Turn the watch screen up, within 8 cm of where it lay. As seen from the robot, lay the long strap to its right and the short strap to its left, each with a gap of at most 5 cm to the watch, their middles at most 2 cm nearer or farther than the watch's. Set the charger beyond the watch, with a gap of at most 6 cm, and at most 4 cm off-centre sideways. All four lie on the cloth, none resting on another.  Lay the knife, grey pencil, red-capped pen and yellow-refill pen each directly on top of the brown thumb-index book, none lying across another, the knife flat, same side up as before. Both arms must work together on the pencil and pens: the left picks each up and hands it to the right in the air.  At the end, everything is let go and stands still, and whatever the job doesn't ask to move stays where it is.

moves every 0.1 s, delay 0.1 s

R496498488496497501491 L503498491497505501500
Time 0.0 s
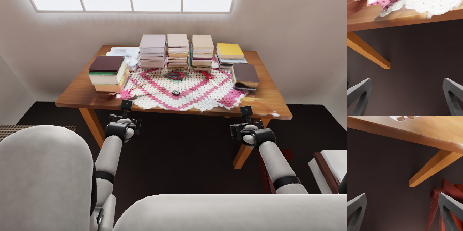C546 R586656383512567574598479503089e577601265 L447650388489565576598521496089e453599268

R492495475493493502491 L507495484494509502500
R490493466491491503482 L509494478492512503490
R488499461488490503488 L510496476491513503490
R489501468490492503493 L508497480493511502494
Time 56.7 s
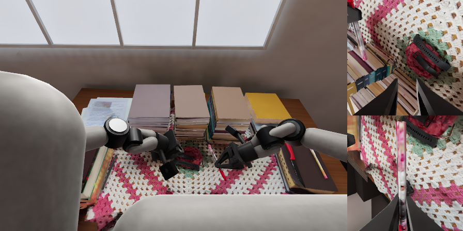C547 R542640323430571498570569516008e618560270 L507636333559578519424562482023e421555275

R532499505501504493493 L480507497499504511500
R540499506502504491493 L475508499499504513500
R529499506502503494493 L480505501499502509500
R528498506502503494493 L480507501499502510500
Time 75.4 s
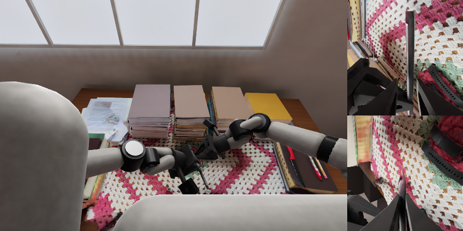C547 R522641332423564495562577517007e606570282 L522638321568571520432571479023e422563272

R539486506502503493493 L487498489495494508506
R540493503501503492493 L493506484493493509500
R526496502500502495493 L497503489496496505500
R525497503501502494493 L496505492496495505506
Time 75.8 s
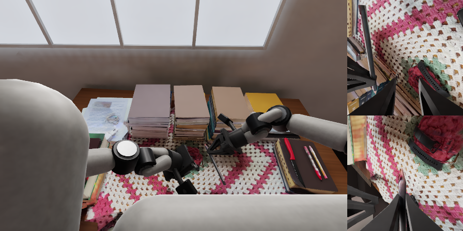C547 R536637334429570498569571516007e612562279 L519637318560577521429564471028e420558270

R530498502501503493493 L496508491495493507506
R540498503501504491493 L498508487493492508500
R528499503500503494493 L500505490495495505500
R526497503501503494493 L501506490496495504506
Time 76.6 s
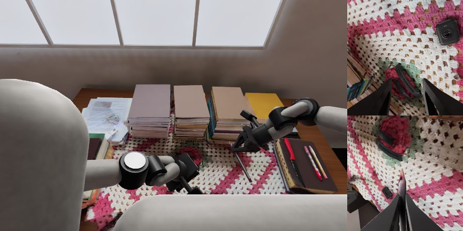C547 R558636336443582505582556512007e617550275 L518642310544588519426547452038e421560271

R532500502500504492493 L498507496496493507506
R541501502500504490493 L500510488493493508500
R529501501500503493493 L502508488495496505500
R528501501501503493493 L503506491496496505506
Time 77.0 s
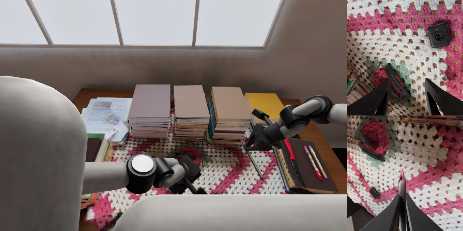C547 R569636337450587508587549508007e619546273 L516645310533593517427537443043e423562273

R534500502501503491493 L501508489495494507506e509506509
R543500503501504489493 L503509486494493507500e511507511
R530500502501503493493 L502505492496496504500
R529500502501503493493e500488499 L499507495496495506505
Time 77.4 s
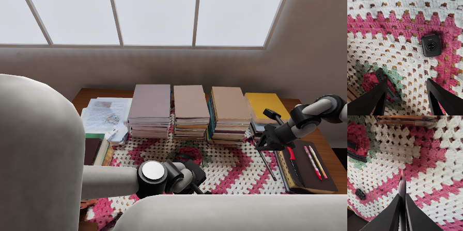C547 R581637337460591510592540505007e619543272 L518646306526596515429529435048e426565276

R534499503501503492493e499487499 L498509491494494508505
R542498505501504490493 L501510487494493508500
R527498503501503494493 L501507492496496505500
R527500501500503494493 L500508490496496505506
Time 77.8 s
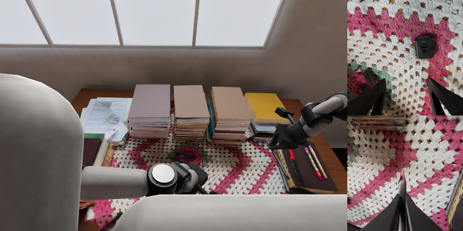C547 R593636339469594513595531501007e620540271 L518649304516598510433518428052e430569278

R534500501500503492493 L499510489495494507506
R544500502501504489493 L501511486494493508500
R530498502501503492493 L502507490495496505500
R529498502501502493493 L501506493496497504505
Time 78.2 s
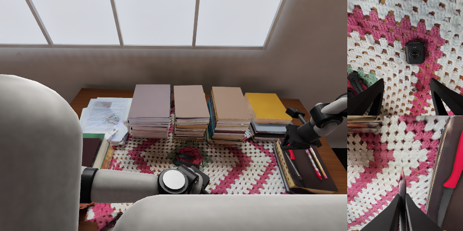C547 R605637339479597514598521497007e620539270 L518652301507600505438508422057e434573280

R534498504501503492493 L499507492496495505505
R543498505501504490493 L499509490496494506500
R527499502501503494493 L501506491497498504500e510502507
R527503501501503494493 L500503495e505499505
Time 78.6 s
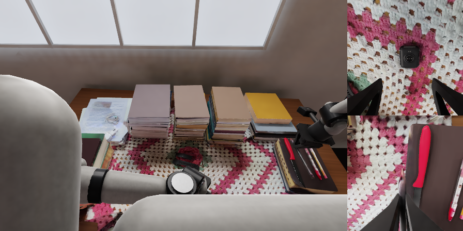C547 R617637341489598516599512493007e620538270 L518654299501600501442501418061e437575282

R533506502501503492493 L498501499
R537506504501503491493e497502506 L498501500
R526518503500503494493e495510510 L498501499
R515529505500501496493 L498501499
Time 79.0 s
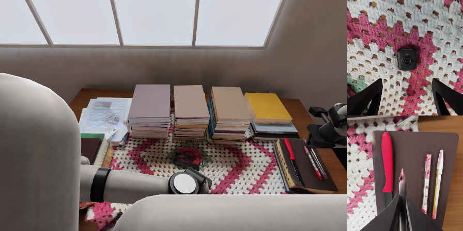C547 R630640341501599517599501489007e619540272 L518654298501600500442501419061e438575283

R505521505 L499501499
R499523502 L499501499
R499525503
R499521505
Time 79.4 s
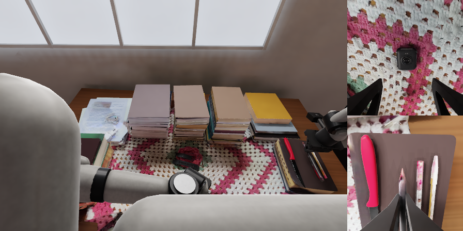C547 R632650344503598518599499489007e617546275 L517654298500600500442500418061e438575283

R496517501
R499509502
R501506503
R500503502501500500516
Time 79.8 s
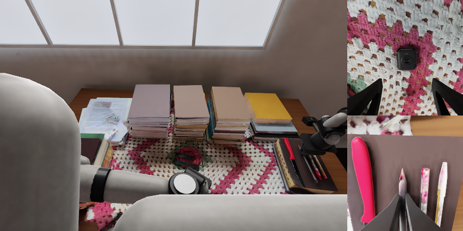C547 R631653344502598517599500489007e616550277 L517654298500600500442500418061e438575283

R499502501500500500516
R499501501500500500514
hold
hold
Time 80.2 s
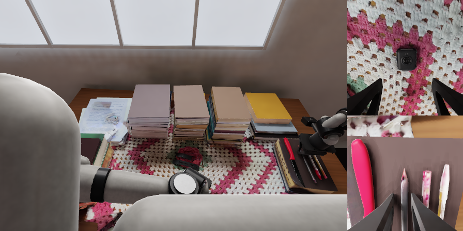C547 R631654344502598518599500489021e616550277 L517654298500600500442500418061e438575283

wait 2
R501491498
R500484497
R501485496
R501486497
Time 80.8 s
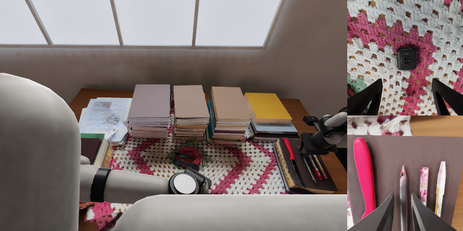C547 R632650344502598518599500489021e617548276 L517654298500600500442500418061e438575283

R499489495
R499490495
R501490496
R500491495
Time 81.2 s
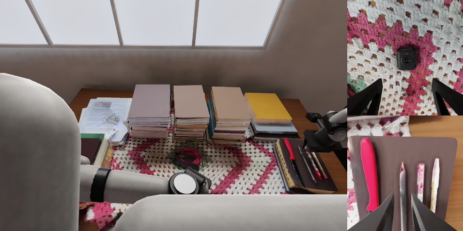C547 R632646343502598518599500489021e618545274 L517654298500600500442500418061e438575283

R500492495
R500492495e499488500
R500494496e498489501
R500494501
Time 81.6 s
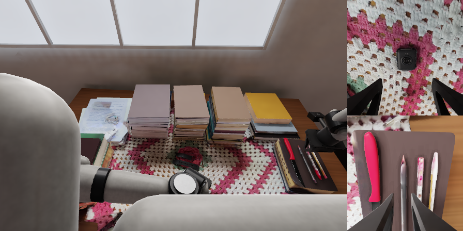C547 R631644341503599516599499490021e618542274 L517654298500600500442500418061e438575283

R499496504
R497499501
R497501500
R497500500
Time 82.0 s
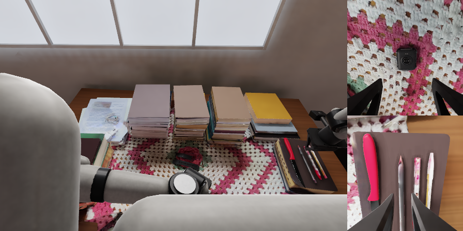C547 R632643342503598517599499489021e618541274 L517654298500600500442500418061e438575283

R498500500
hold
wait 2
L500514500
L500524499
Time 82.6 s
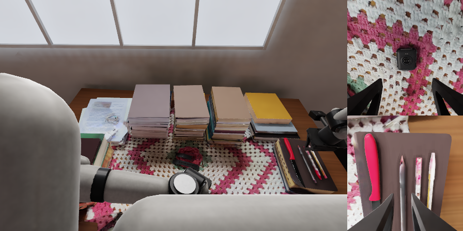C547 R631643342503598517599499489021e618541274 L517656299500600501442500418061e439576282

L500522498
L503515500
L504514503
L502515502
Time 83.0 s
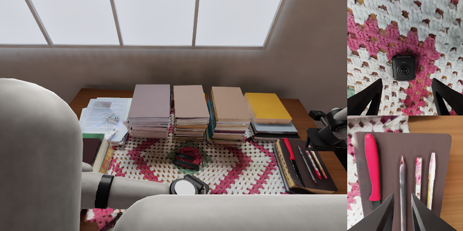C547 R631643342503598517599499489021e618541274 L516664298499600501442500418061e440579281

L502510499
L503507501
L503507503
L502508502
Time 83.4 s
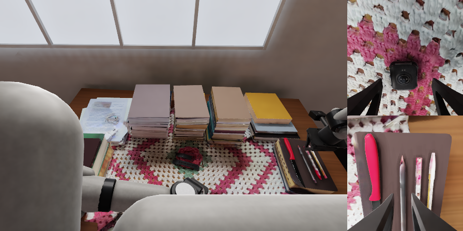C547 R631643342503598517599499489021e618541274 L517668298499600501442500418061e441581280

L502506500
L503506501
L503507502
L502505502
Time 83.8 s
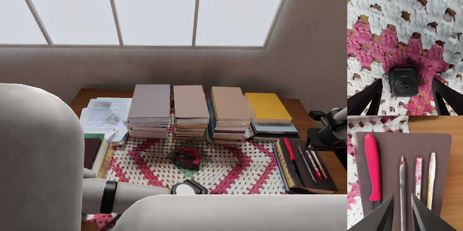C547 R631643342503598517599499489021e618541274 L517671298499600500442500418061e441582279

L502502501500499499460
L502501501500499499460
L501501501500499499460
L501498502500500499466
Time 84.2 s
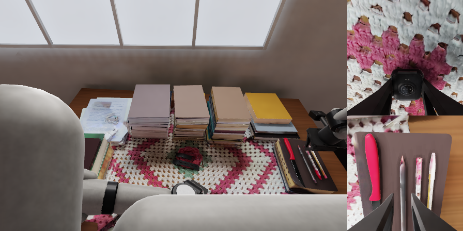C547 R631643342503598517599499489021e618541274 L517671298500600501443500418035e442583279

L501498501500500499466
L501498501500500500466
hold
L501499501
L501499500
L501498501
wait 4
R486499498501498505500 L500485500
R473498496502496511500 L500470500
